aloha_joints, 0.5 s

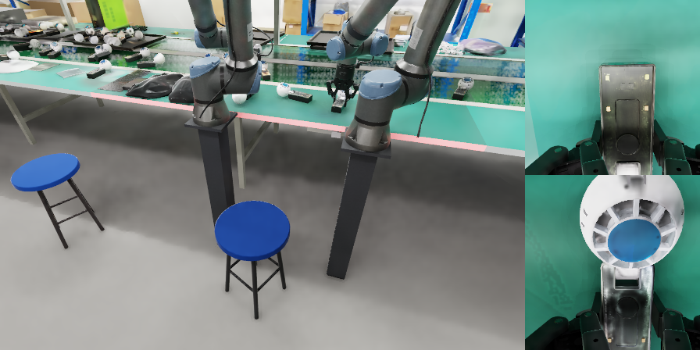R joints -41 -82 -150 -37 90 55, 281 -178 780, 0 1 -100, -11 -99 -1, 44. L joints -72 -76 -155 -39 90 21, 274 257 779, 0 0 -100, -7 -100 0, 44. Camera -962 -248 1304, 75 26 -61, 32 -95 -2
[-1.252, -1.324, -2.699, -0.684, 1.574, 0.373, 0.50, -0.711, -1.432, -2.626, -0.648, 1.571, 0.961, 0.50]

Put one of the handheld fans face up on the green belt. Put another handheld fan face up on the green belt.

[-1.255, -1.330, -2.695, -0.688, 1.576, 0.370, 0.04, -0.712, -1.436, -2.619, -0.661, 1.571, 0.959, 0.04]
